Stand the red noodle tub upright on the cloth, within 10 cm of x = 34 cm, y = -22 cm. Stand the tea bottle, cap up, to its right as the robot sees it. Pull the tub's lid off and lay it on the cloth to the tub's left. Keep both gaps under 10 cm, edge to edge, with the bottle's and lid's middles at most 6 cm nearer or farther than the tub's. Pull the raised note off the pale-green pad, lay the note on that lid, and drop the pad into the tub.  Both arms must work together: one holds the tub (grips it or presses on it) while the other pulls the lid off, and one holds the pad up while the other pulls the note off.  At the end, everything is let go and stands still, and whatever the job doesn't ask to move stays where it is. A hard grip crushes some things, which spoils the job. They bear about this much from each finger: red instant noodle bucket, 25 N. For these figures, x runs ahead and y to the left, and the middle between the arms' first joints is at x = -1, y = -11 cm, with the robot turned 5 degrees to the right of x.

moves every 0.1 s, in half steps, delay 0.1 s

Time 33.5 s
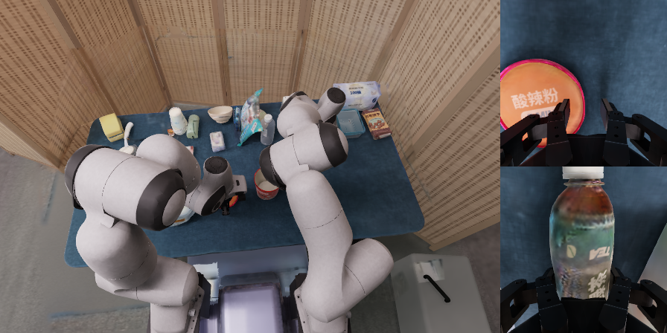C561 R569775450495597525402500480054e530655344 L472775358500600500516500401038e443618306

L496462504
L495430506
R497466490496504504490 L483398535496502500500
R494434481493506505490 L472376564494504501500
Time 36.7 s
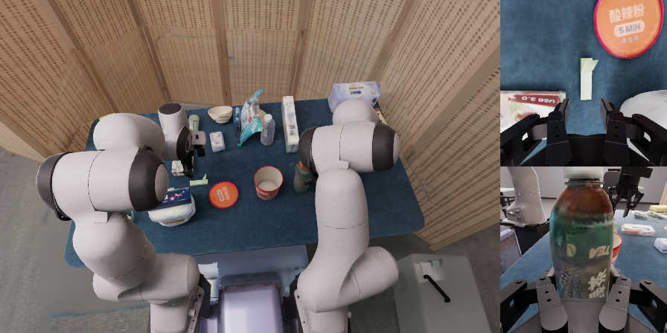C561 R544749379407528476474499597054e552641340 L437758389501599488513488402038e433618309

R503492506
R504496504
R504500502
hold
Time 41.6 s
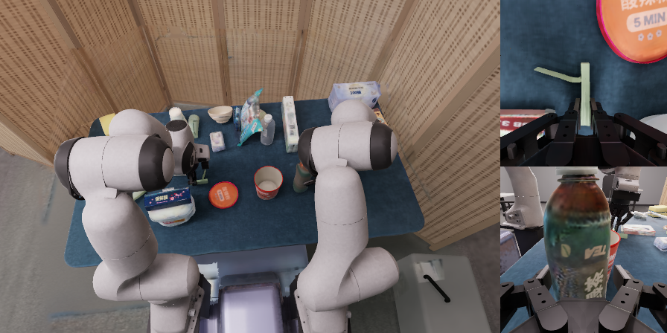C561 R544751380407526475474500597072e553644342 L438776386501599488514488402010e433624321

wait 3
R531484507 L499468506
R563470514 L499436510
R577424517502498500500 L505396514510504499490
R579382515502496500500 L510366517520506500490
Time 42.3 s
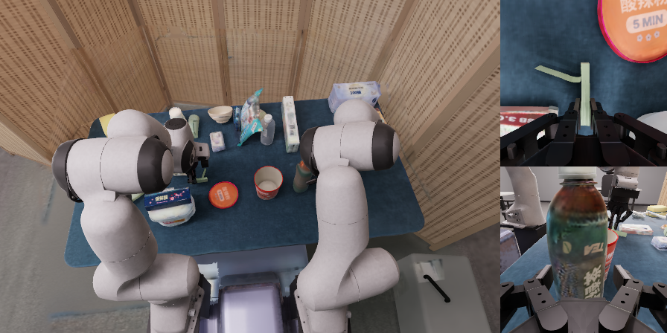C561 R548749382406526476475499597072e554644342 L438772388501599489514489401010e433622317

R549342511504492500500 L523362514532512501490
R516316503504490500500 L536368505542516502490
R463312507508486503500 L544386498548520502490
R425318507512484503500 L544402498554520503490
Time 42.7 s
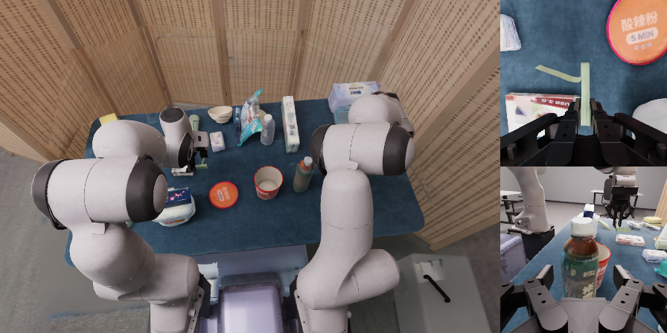C561 R557731384407526475472494596072e558638337 L441753393500600507510507401010e434616301

R378364515516478503500 L542414498554520503490
R348408520518476502500 L540418500554520503490
R329454526518474502500 L538422501552518503490
R322484536520476502500 L538424503550516503490
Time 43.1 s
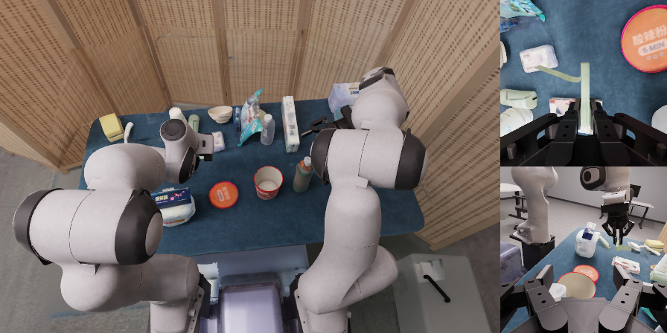C561 R542710388409527467462482591072e555628325 L447739395501594534499534406010e435613285

R323502542520478502500 L530440501538512503490
R329508546522480502500 L518454500530508503490
R338516553522480504500 L506474501518504502490
R344526560522480504500 L500488502510500501490
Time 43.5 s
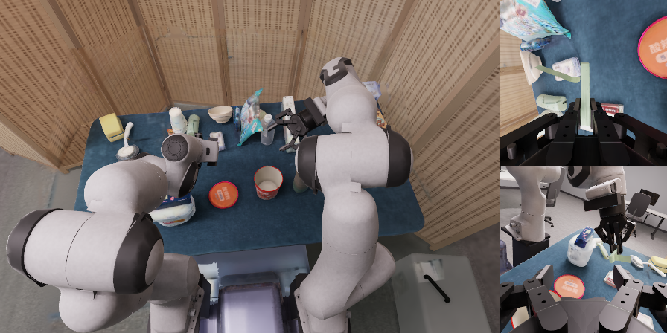C561 R514710394414530459451472582072e547628324 L452730395504585552493552415010e437613277

R349544568522480504500 L498496502
R351558573522482502500 L498498504
R360564559518484502500 L500500504
R368566542514486501500 L500500504
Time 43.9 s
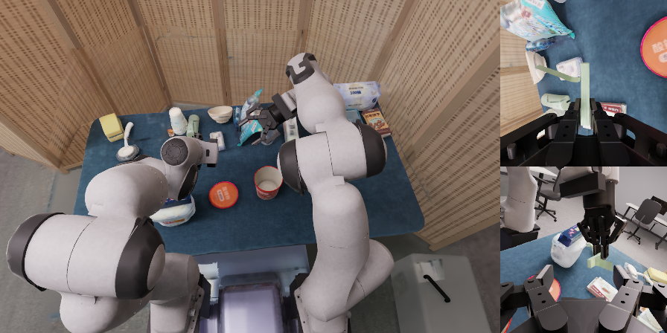C561 R490715402417532455445461574072e539634329 L452729395503584554493554416010e437613275

R390554514508490501500
R408544494506494501500
R435528486
R453514486
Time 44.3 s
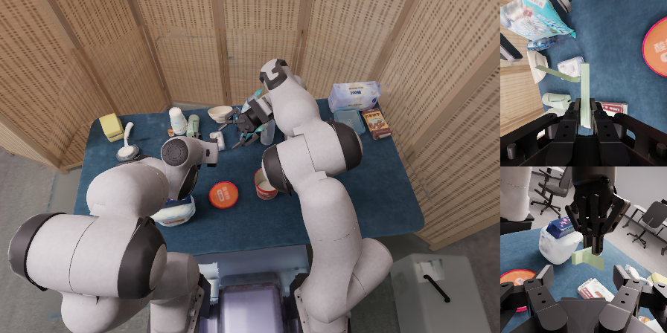C561 R473724403420534451441458569072e531640333 L452729396503584555493555417010e438613275

R473502491
R486498497
R494496497
R496496498
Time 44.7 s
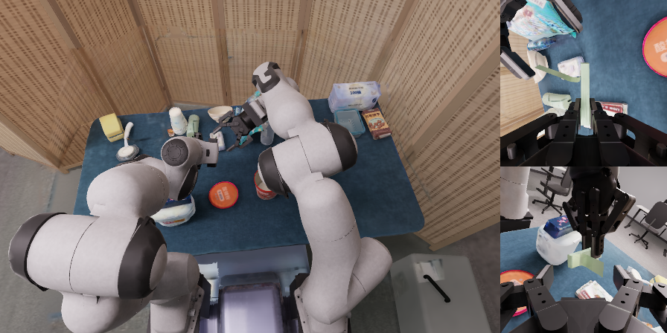C561 R469726402420535451440458568072e529641333 L452729396503583555493555417010e438613275

R496496498
R496496498
R496496498
R496494496
R496494496
R498494496
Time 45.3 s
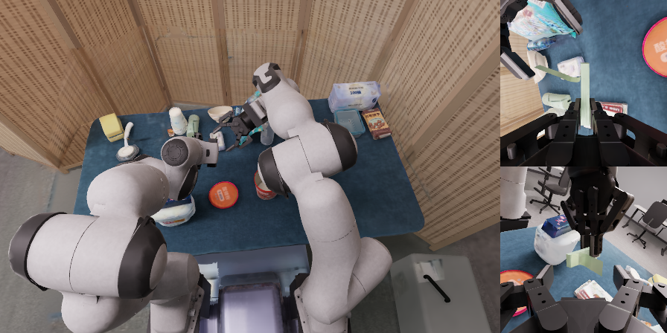C561 R468726402419534452441457569072e529641333 L452729396503584555493555417010e438613275

R500494498
R502496498
hold
hold
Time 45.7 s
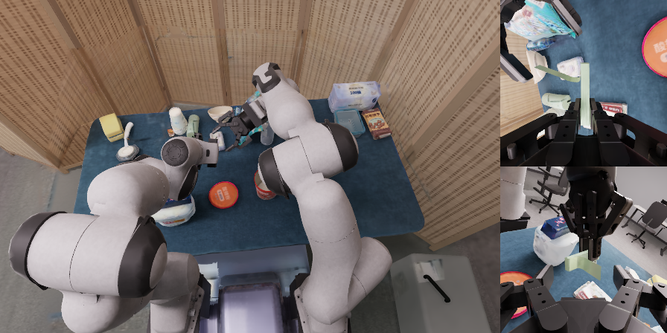C561 R468725402419534452441457569072e529640332 L452729396503584555493555417010e438613276

hold
hold
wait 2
R500502502500500498460
R500502502500500498460
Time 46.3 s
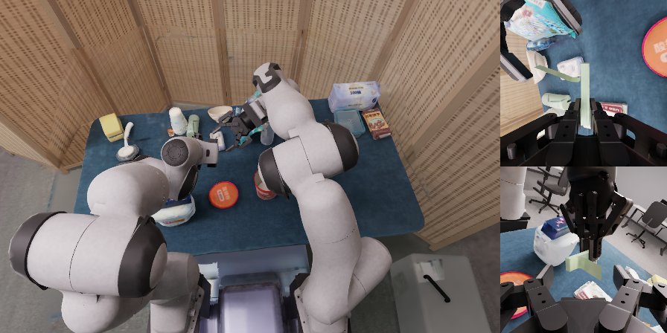C561 R468725402419534452441457569070e529640332 L452729396503584555493555417010e438613276

R500502502500500500460
R500500500498500500460
R500500500498500500460
R500500500498500500461
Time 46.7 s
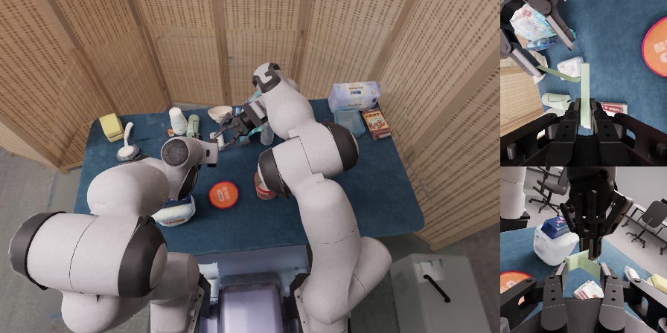C561 R468725402419535452441457569034e529640332 L452729396503584555493555417010e438613276

R500500500498500500471
R500500500498500500481
R500500500498500500491
hold
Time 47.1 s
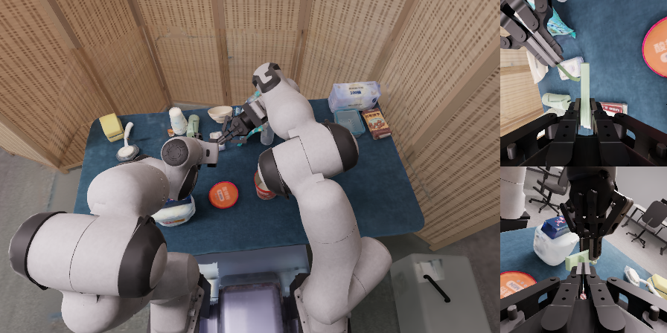C561 R468725402419535452441457569001e529640332 L452729396503584555493555417010e438613276

hold
hold
hold
hold
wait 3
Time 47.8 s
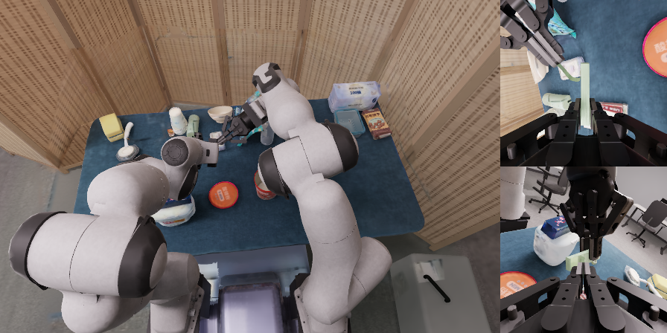C561 R468725402419534452441458569002e529640332 L452729396503584555493555417010e438613276

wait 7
R511494509
R523490516
R534486521
R540484526
R534486501
R527488472
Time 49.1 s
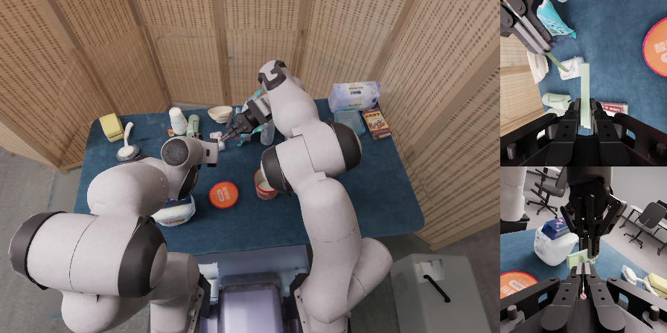C561 R472723404418533453443457570002e531640333 L452729396503584555493555417010e438613276

R511494451502496496499
R500494438
R497492445
R500494460506498497499
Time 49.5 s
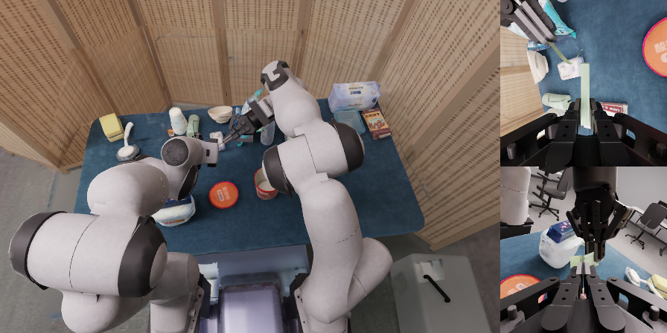C561 R474722400419532451442459570002e532639332 L452729396503584555493555417010e438613276

R504496476508500497499
R507500485508500497499
R509502489508500497499
R507504489508500497499
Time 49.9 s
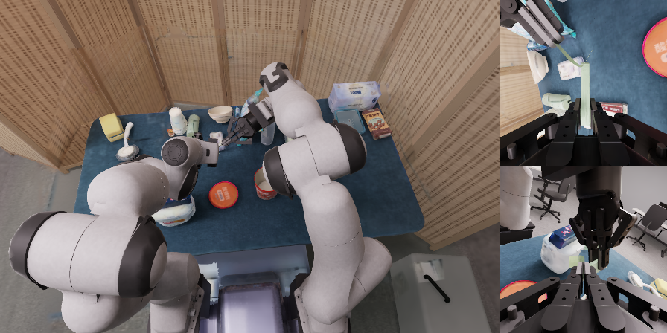C561 R473721398419532451442459570002e532637330 L452729396503584555493555417010e438613276

R505502490508500497499
R501498492506500499499
R501498494
hold
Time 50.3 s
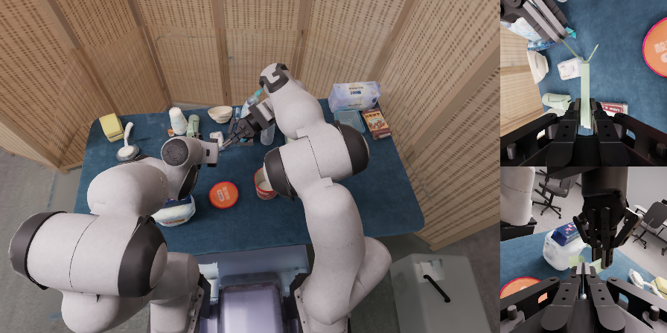C561 R474722397419534452441458569002e532635328 L452729396503584555493555417010e438613276

hold
R502504504
R500504504
R500502504
